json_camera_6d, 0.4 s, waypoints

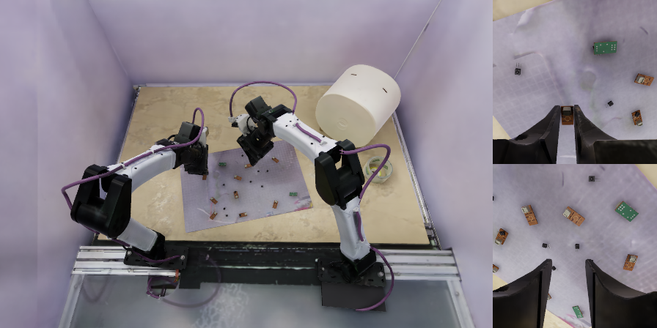R 31 -20 969, -36 37 86, 64 -58 51, 36. L -152 24 980, 22 10 97, 98 1 -22, 13. Camera 915, -3 -48 -87
{"right": {"position": [0.031, -0.020, 0.969], "rotation": [-0.684, -0.729, 0.028, 0.637, -0.578, 0.511], "gripper": 0.036}, "left": {"position": [-0.152, 0.024, 0.980], "rotation": [0.032, -0.995, 0.091, 0.975, 0.011, -0.221], "gripper": 0.013}}

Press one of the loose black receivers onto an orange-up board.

{"right": {"position": [0.038, 0.009, 1.003], "rotation": [-0.776, -0.617, 0.129, 0.610, -0.684, 0.400], "gripper": 0.036}, "left": {"position": [-0.157, 0.027, 0.994], "rotation": [0.057, -0.992, 0.109, 0.995, 0.047, -0.088], "gripper": 0.000}}
